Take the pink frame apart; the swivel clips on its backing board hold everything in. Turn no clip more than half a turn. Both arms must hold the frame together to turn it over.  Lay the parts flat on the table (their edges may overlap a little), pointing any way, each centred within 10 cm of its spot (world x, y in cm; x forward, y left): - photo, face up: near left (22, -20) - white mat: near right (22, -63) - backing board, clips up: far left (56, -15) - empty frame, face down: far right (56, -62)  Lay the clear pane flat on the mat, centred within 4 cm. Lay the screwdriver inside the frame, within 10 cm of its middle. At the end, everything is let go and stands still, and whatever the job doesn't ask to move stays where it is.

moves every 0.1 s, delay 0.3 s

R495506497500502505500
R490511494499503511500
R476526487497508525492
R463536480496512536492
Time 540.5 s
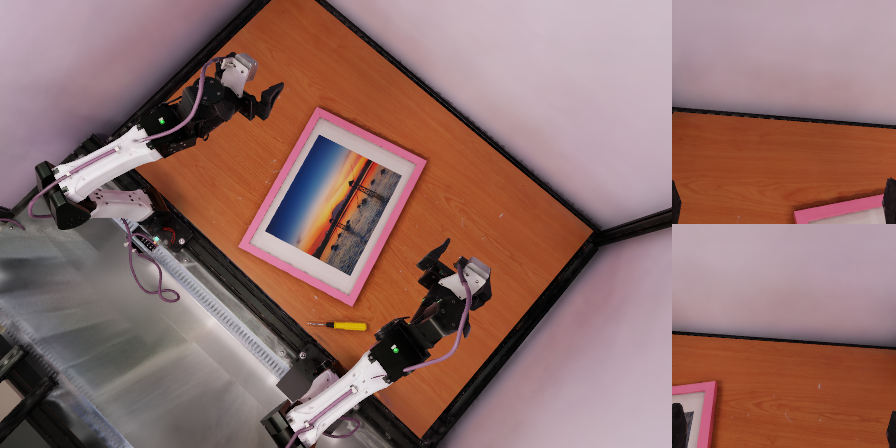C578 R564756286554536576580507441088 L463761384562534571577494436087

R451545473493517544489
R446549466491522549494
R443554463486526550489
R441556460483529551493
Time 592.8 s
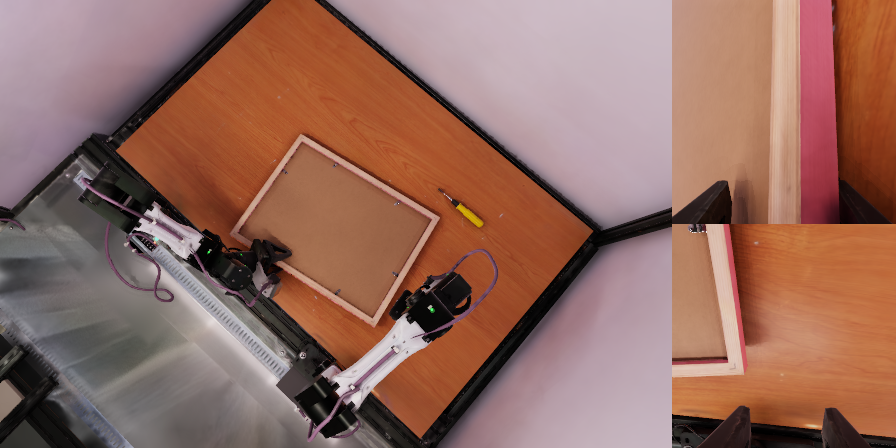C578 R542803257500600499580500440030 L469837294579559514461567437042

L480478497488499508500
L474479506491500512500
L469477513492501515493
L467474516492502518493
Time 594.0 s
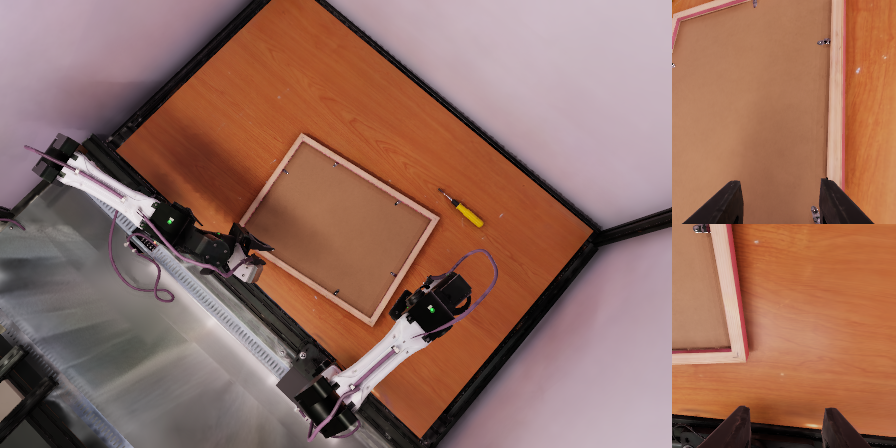C578 R541803257499600499580500440030 L460805292574567493456539419032

L489515502501501508500
L490515502501501507500
L491513502501500507500
L493511502501500505500
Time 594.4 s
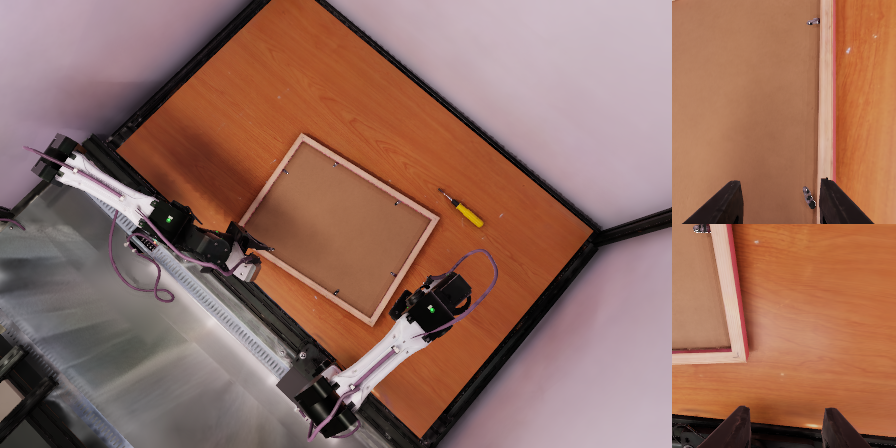C578 R541803257499600499580500440030 L458807293570571493454537419032

L495509502501500504500
L498506501
L499505501
L500504500
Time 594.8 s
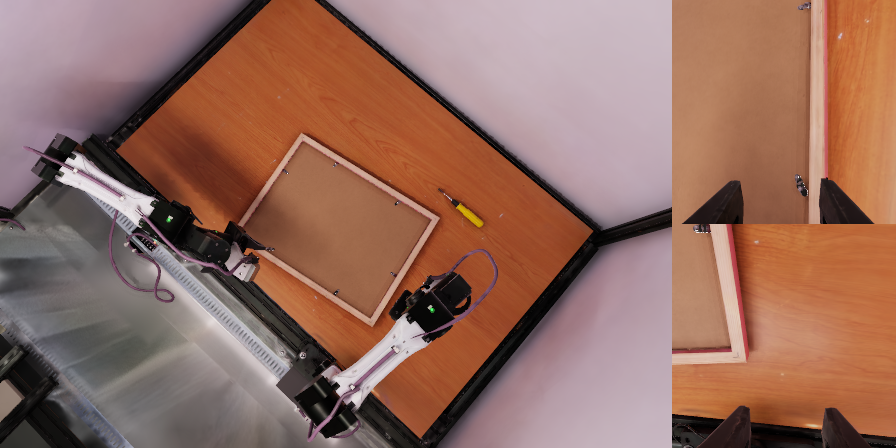C578 R541803257499600499580500440030 L456808293567574492452535420032

L500503500
L500502500
hold
hold
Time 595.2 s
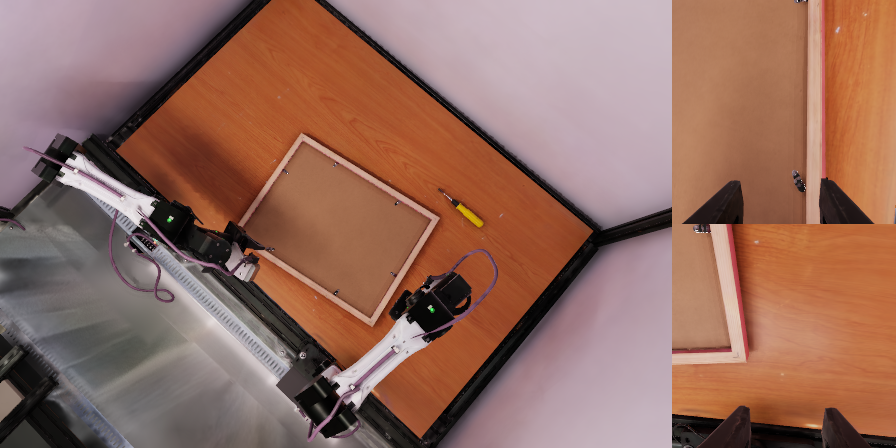C578 R541803257499600499580500440030 L455809294566575492451535420032

R496502502 L503502505499497501500
R492503504501501499500 L507503510498493502500
R481508510503501497500 L516505523495484505500
R473510516506502494500 L524505533492476507500
R459516525511503493500 L535503545488467509500
R451519533515504492500 L542499552485461509500
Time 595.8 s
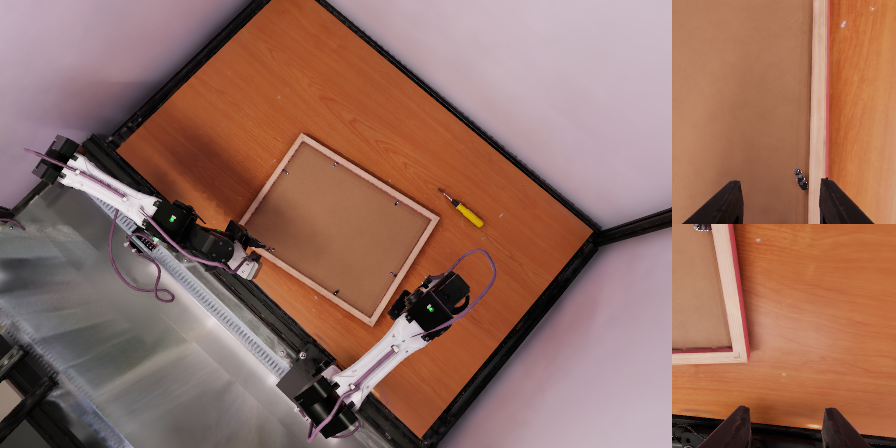C578 R540804257499600499580500440030 L456811296564577495454533418032

R445523539519505494500 L546500558482457510500
R444524544522507497500 L546503560481456511500
R448525545522509501500 L545505560480456511500
R451524546522511504500 L544506559480457510500
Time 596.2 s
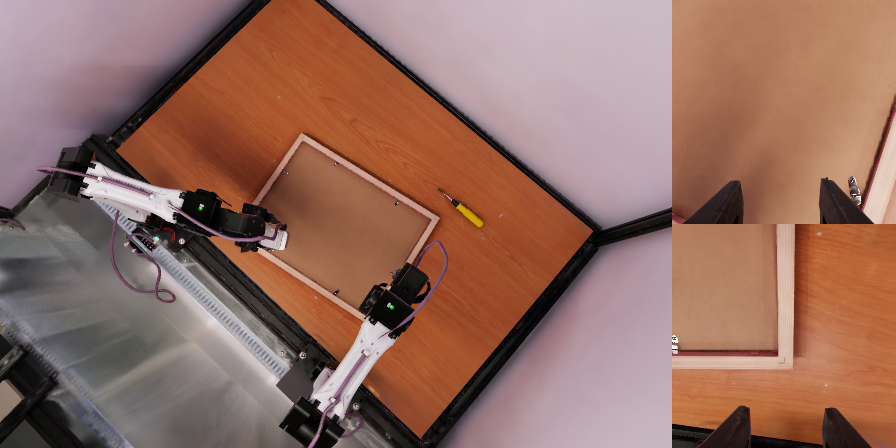C578 R524810262504600506583500444030 L466815311554583509482522404032

R463527539514511505500 L540506556480459510500
R472530531507511505500 L537506554480461510500
R487529521499510504500 L532506549482464510500
R496529513493508502500 L528506544483467510500
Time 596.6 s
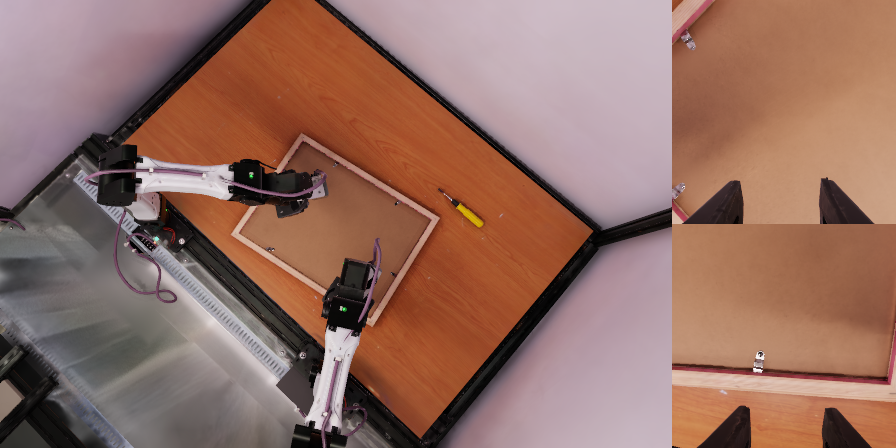C578 R505820271504598522584509446030 L483818333539591516527505404032

R501521508493506501500 L519509534485473510500
R501514506495504500500 L513512527486477511500
R501506505 L502520515489484512500
R501502505 L496526507491489513500
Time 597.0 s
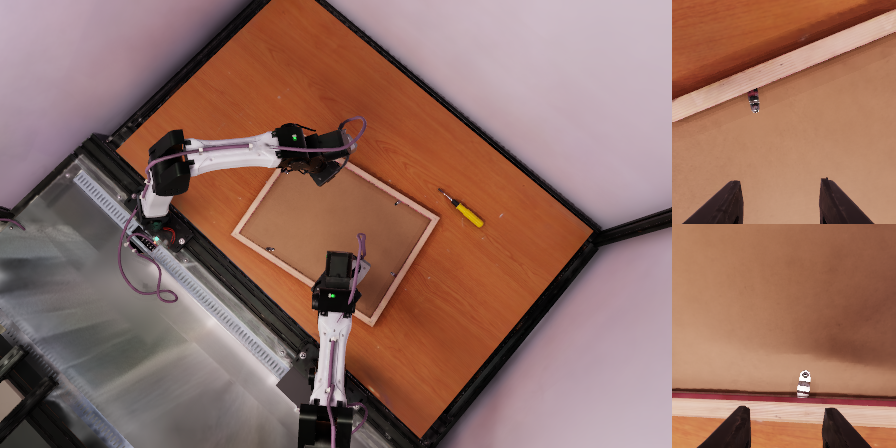C578 R500829276500598518579511440030 L497821351527595513560494421032

R501501505 L490526498493494512500
R501501504 L491521495495497510500
R501501504 L494509496497499505500
R501500503 L497499497
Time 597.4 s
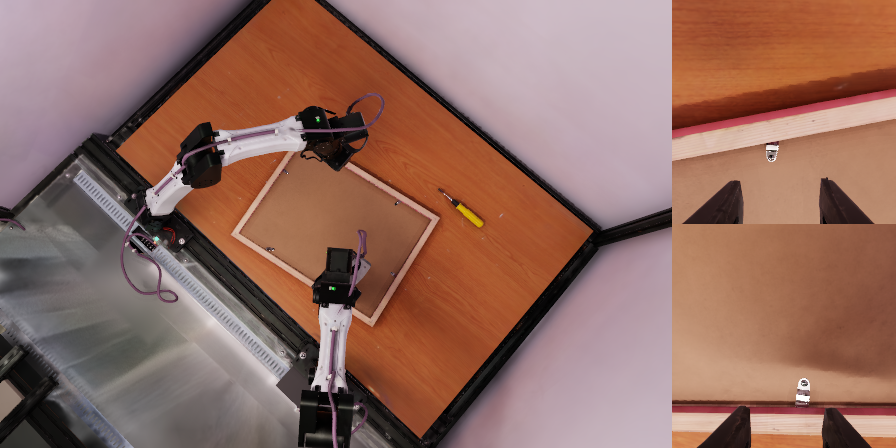C578 R500832276500599515578509438030 L501828358516598507574493433032

R502500503 L499494498
R502499502 L499494498
R502499502 L498494498
R502498502 L498494498
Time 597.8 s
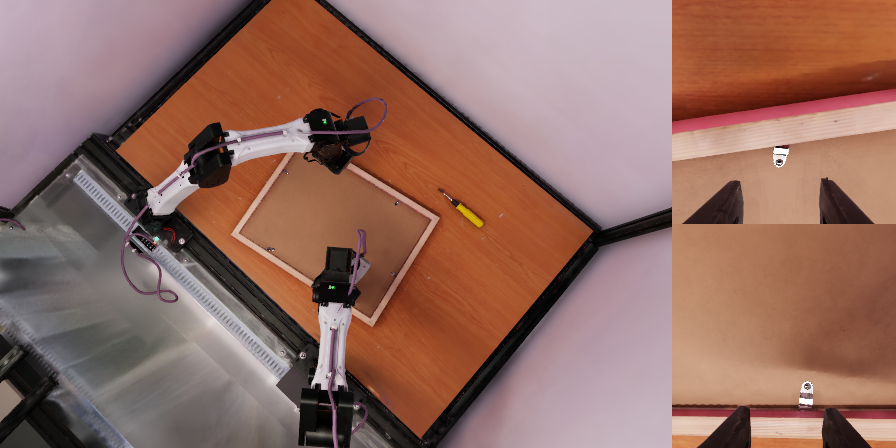C578 R500832276500599515578509438030 L499834358510599505575495434032

R502498502 L499494498
R502498502 L499494499
R501498502 L500495500
R501498502 L500496500
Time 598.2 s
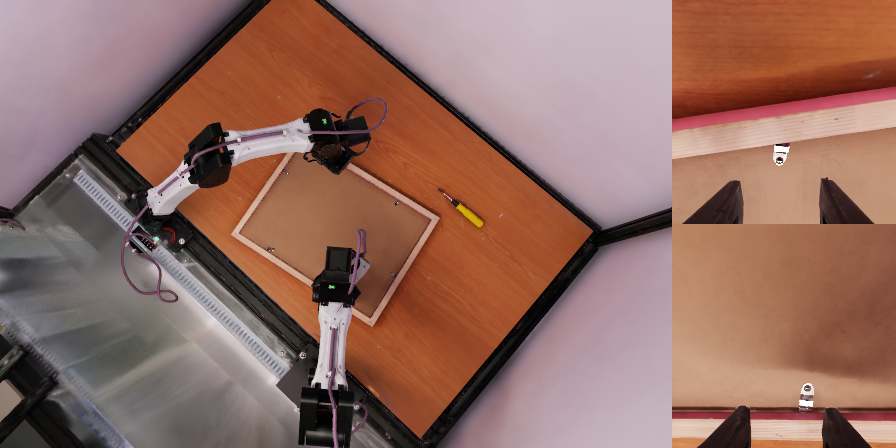C578 R500832276500599515577509437030 L499833357510599504575496435032

R501498502 L500497500
R500498502 L501497500
R500498501 L501497500
L501497500
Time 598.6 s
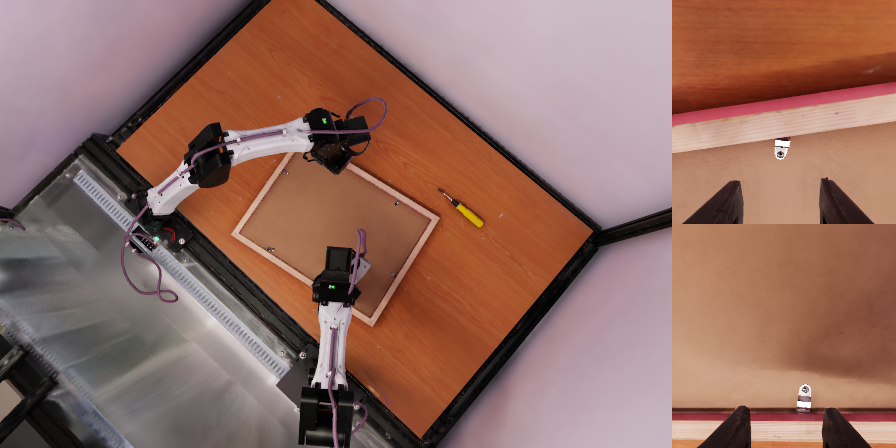C578 R500832277501599515577508437030 L499833357509600504575496435032

L501497500
L501497500
L501497501
L501497501
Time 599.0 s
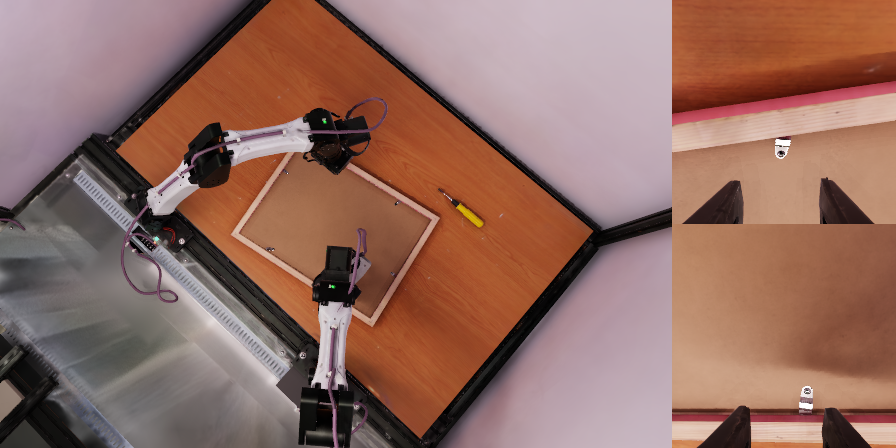C578 R500832277501599515577509437030 L499833357509600504575496435032

L501497501
R500502499499500500500 L503500500500500500500
R501505499498501500500 L505503500
R502511497494502501500 L506510501499500502500
R502516495491503501500 L503521500498500505500
R501518493490503501500 L498531499497500508500
R500517492491503501500 L492541497496500511500
R500515492492502501500 L488543497496500512500
R500515491492502501500 L489538497497500511500
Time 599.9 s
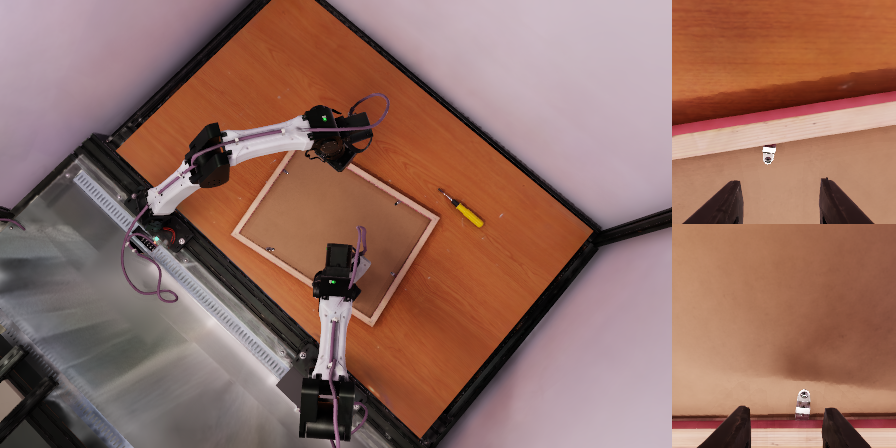C578 R500835276501600509577505437030 L502830358513599505575493434032

R500514492492502501500 L491529498498500508500
R500512493493502501500 L493523498498500506500
R500508495496502500500 L494520499499500505500
R500506495497501500500 L494520498499500505500
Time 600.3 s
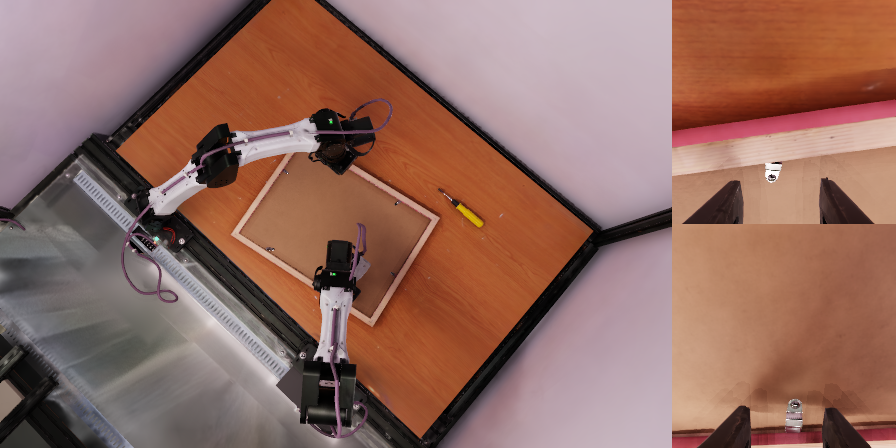C578 R500840274500600501577500436030 L501836358507600503576497435032

R500506495 L494520498499500505500
R500506495 L494520499499500505500
R500506495 L494520499499500505500
R500506495 L494518499499500505500
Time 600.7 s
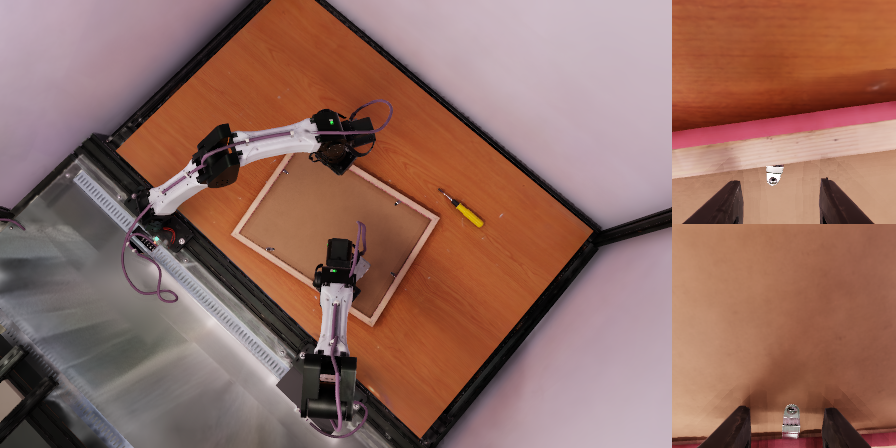C578 R500840274500600498576499436030 L500837358506600503576497435032

R500506495 L496511499499500503500
R500506495 L498505500
R500506495 L498505500
R500506495 L498505500
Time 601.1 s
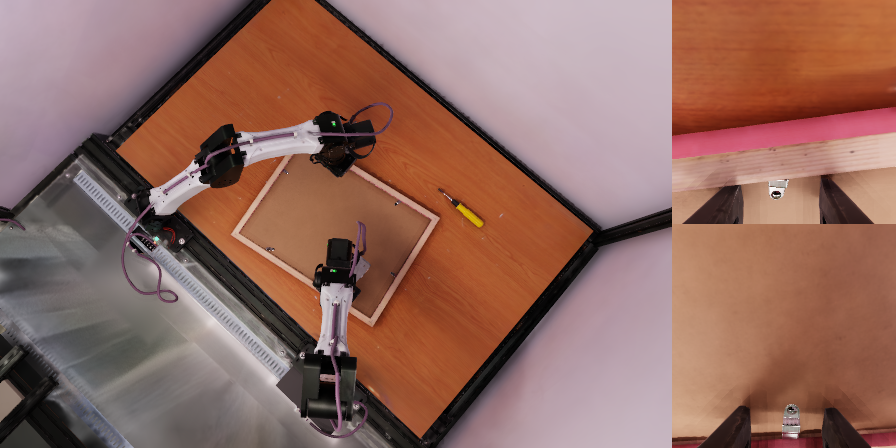C578 R500840274500600498576499436030 L499840357503600501576499435032

R500506495 L498505499
R500506495 L498505499
R500506495 L498505499
R500506495 L498505500
R500506495 L498505500
R500506495 L498505500
R500506495 L498505499
R500504496499501500470 L499503499500500501468
R500501498501501500470 L499502499500500501468
R501501497500501500484 L500502499500500500483
R498501497501501501494 L500502500499500500494
R498501497501501501494 L500502500499500500494
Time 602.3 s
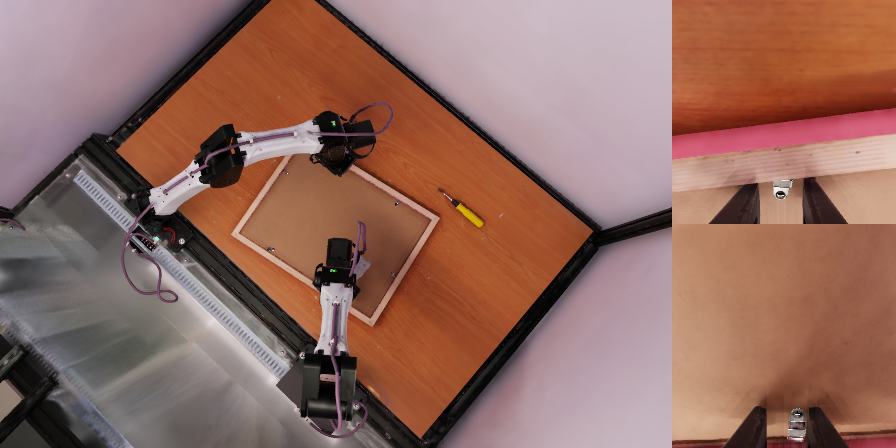C578 R500840274500600499576499435012 L499840358502600502576500435012

R498501497501501501494 L500502499499500500494
R498502497 L501502498
R498501497 L501502498
R498501497 L501502499
R498501497
R498501497
R498501497
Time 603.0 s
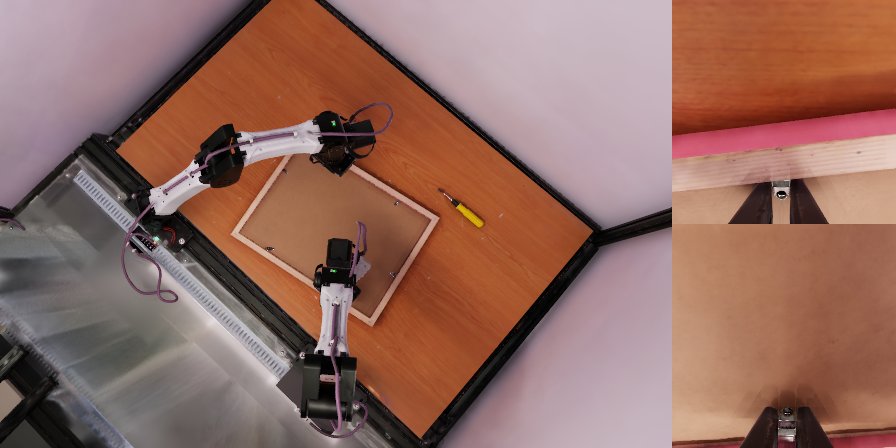C578 R500840274501600499576498435007 L499840358502600502576500435007

R498501497
R499501497
R499501497
R500501497498493501494 L500501499500508500494
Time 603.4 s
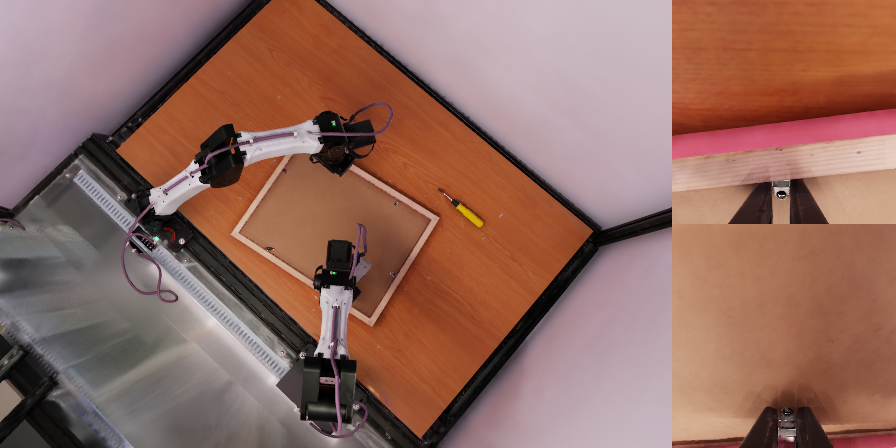C578 R500840274501600500576499435007 L499840358502600502576500435007

R500501498498486501494 L500501499500515500494
R500501499499469501494 L501501498501533500494
R501501500499453501494 L500501498502548501494
R502501500499440500494 L500501498502561501494
R502501500499433500494 L500501499503568501494
R502500501499428500494 L500501499503572501494
R503500501499426500494 L500501498504573501494
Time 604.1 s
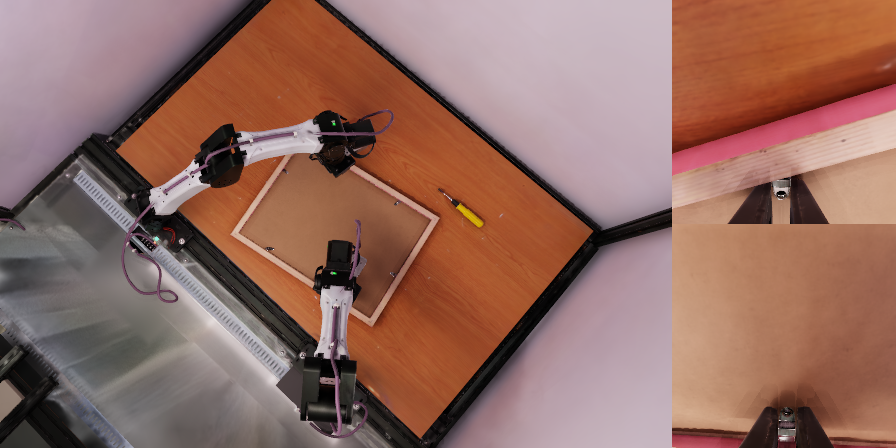C578 R501840274501600500589499455007 L499840358503600502556500417007

R503500501499427500494 L500501499504562501494
R504500502499428500494 L500501499504550501494
R503500502499440500494 L500501499503534501494
R503500502499451500494 L500501499503521501494
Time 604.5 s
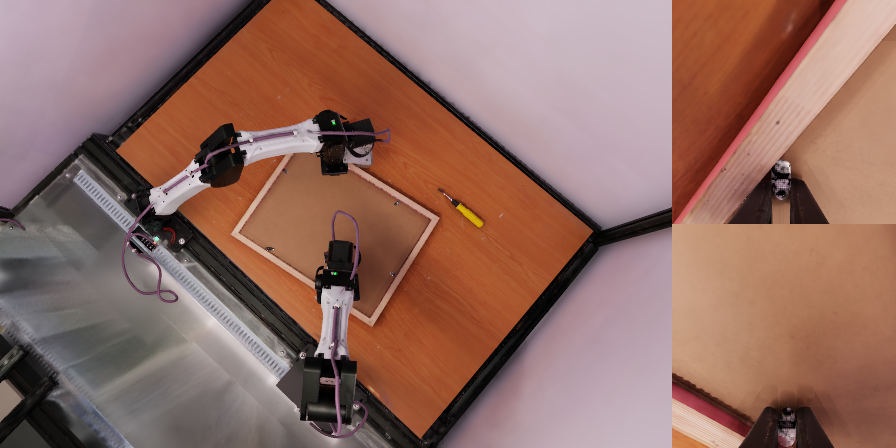C578 R501840274501600500599499515007 L499840357503600500498500400007

R503500502499468500494 L500501500503512501494
R503500501499480500494 L500501500503508501494
R503500501499489500514 L500501500503506501514
R503499501499493500500 L500501500503504501500
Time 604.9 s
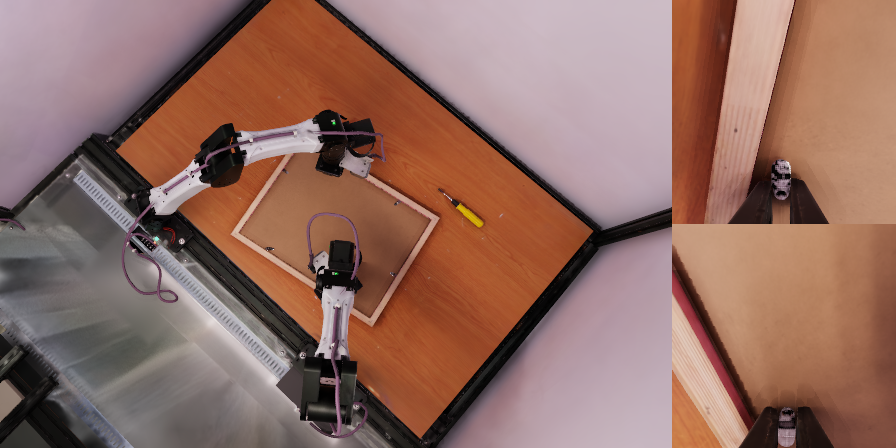C578 R501840274501600500577499563007 L499840357503600500467501406007

R503499501499496500507 L500500500502503500508
R502499500498497500500
R501496502500498500500 L500495501502501499500
R502493503502498499500 L501490502502500498500
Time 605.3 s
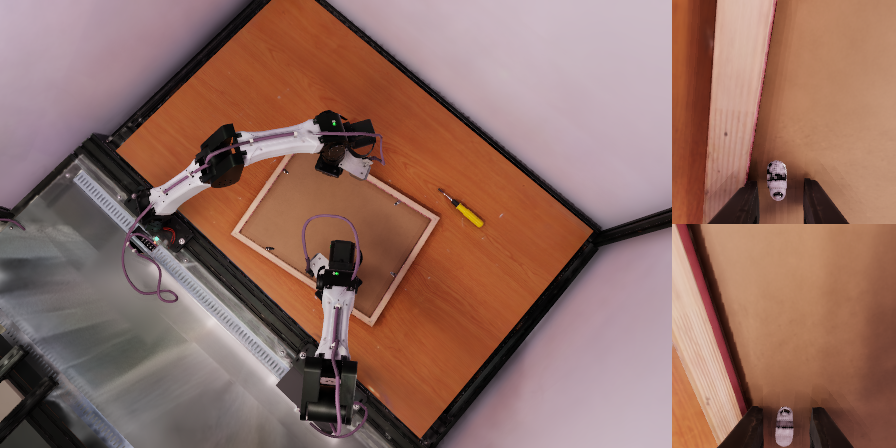C578 R501840274501600501570499572019 L499840357503600500462501407019

R502484506507499499500 L503478503503499495500
R503475509511500498500 L504467503504499492500
R503464514517501498500 L502456503504500490500
R503458516520501497500 L500446503505500487500
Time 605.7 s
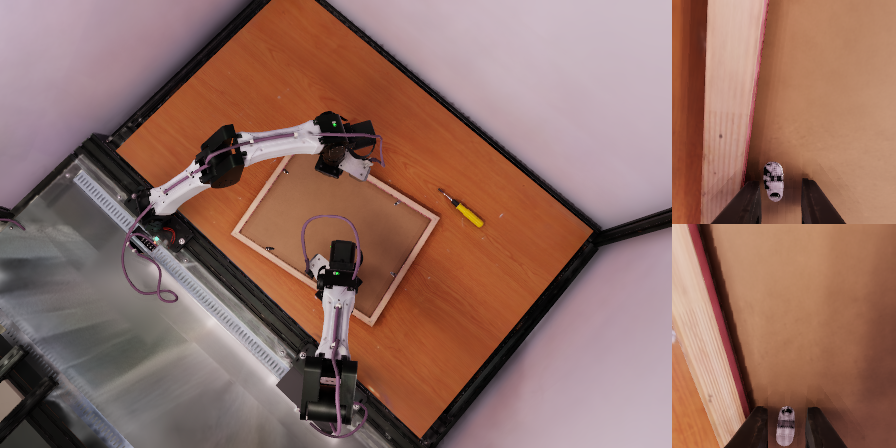C578 R501840274500600500568500573015 L499840356503600500461501408016

R508460522519508498500 L489442502505500487500
R513463528517514499500 L479441502506500486500
R520473537512524502500 L466446501506501486507
R525479544509531504500 L459453502506501487507
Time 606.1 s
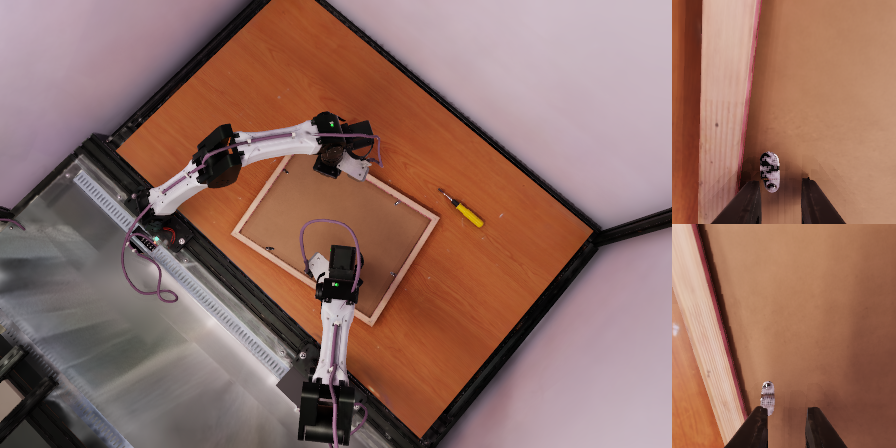C578 R502832277502599515568488572015 L498839356504600501461503408016

R532485554506541507505 L458459503506501487509
R537487562505549509505 L461463506506500488505
R543485571506556510507 L466472507505500490506
R546484575506560510500 L469480506504500492500
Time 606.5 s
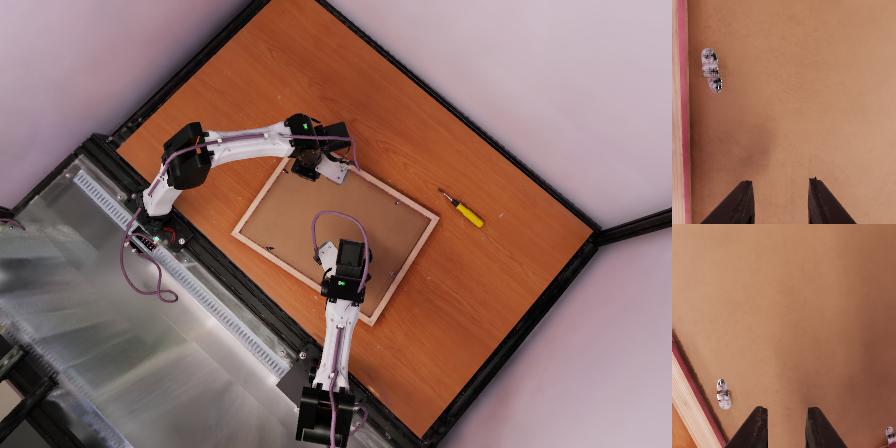C578 R507827284504598521580485557016 L484832352508600502458505409023

R546485572506560510505 L479494505502499496500
R543486567504559511500 L486504505501499500500
R539488558503555510505 L495504506501499500500
R537488552502552510500 L499504507501499500500
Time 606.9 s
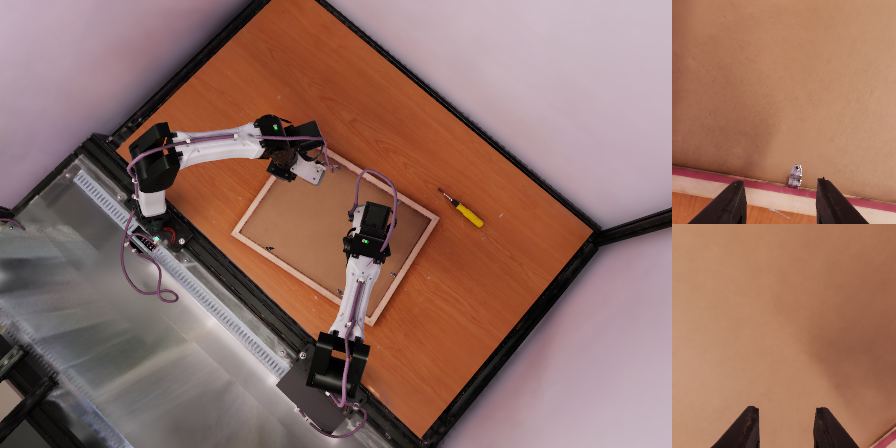C578 R520825305506598519599492512023 L471830352510599503457507410029

R530493542501546509500 L498502506
R526497535499541508500 L498497506
R516509520496531507500 L498492506502498498500
R509519510494522506500 L499490506502498498500
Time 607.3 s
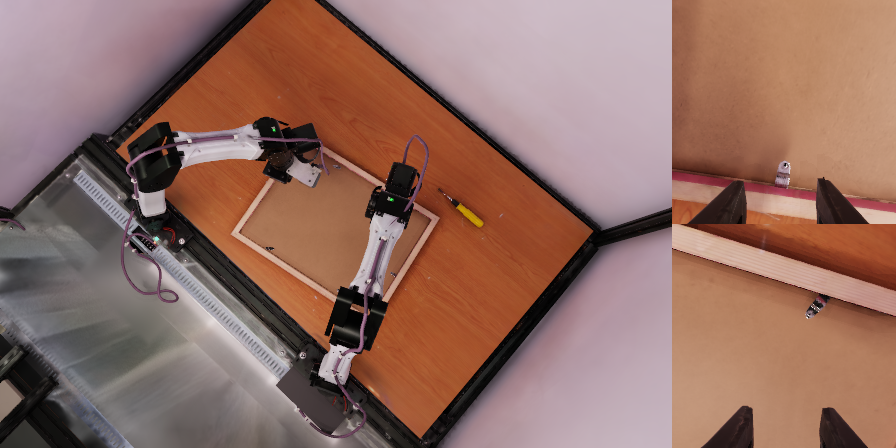C578 R534824325507598519593500464028 L469834352507600502456505410029

R502520500493514505500 L499490506502498498500
R500516498494509503500 L499490506502498498500
R501504502499507501500 L499490505501498498500
R502495504502505500500 L499490504501498498500
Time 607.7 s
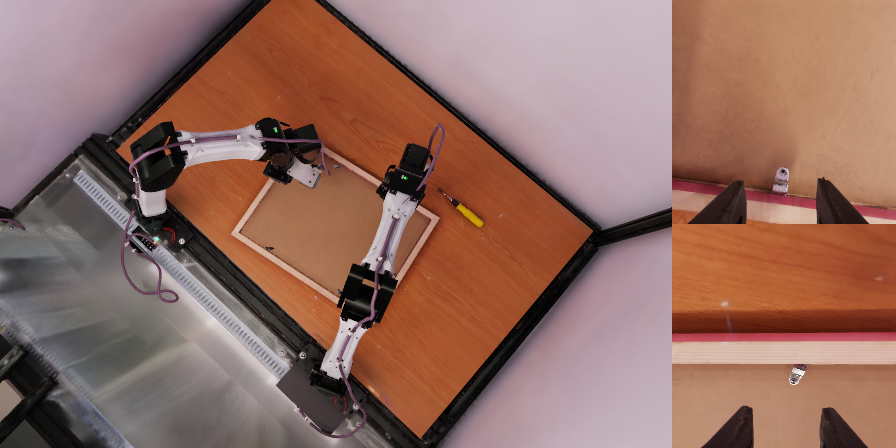C578 R539830332505599513580504440028 L469835352507600502456505410029

R503491506503504499500 L500490502
R503490506503504499500 L500491501
R503490506503504499500 L501491500
R503490506503504499500 L500495499
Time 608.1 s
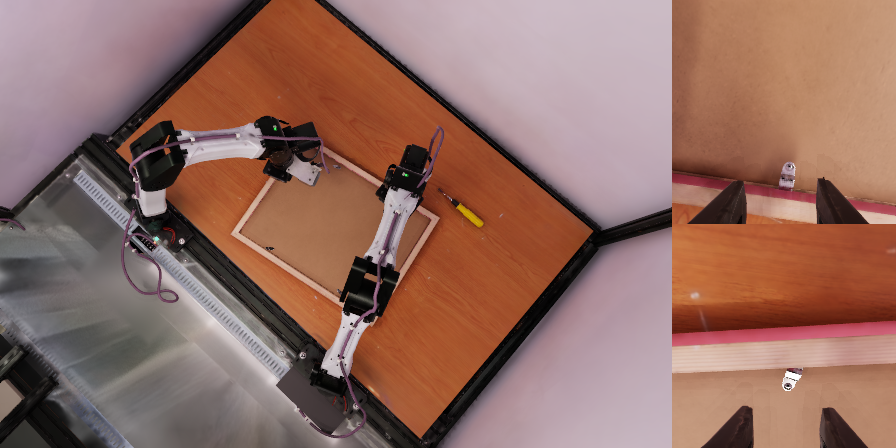C578 R539835331503600507578502437028 L469835353507600503457505410029

R503491506503503499500
R502494504
R501497501
hold
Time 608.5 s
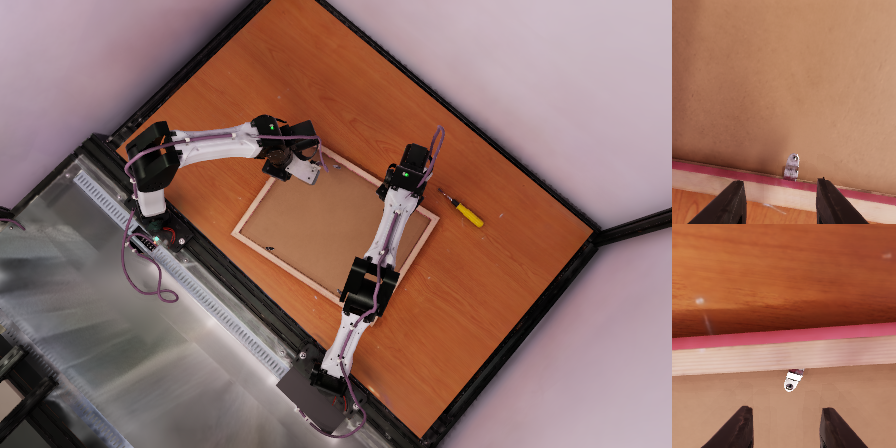C578 R539833332503600508577503436028 L469832353509600503458507410029

hold
hold
R500504499499500500500 L500505501500503501500
R500508499 L499509502500506503500
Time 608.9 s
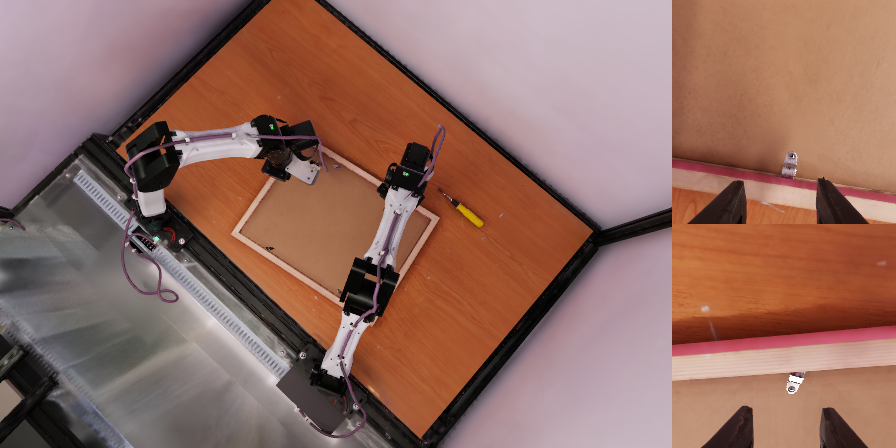C578 R540833332504599509576503435028 L469832353508600503458506410029

R500514498497499501500 L497515502499508505500
R499520497496499502500 L496521501498509507500
R499525495494499502500 L494526501497507508500
R498528495494499502500 L493528500497506508500
R498526496494499502500 L494525500497504507500
R498522497495499502500 L494523499498503507500
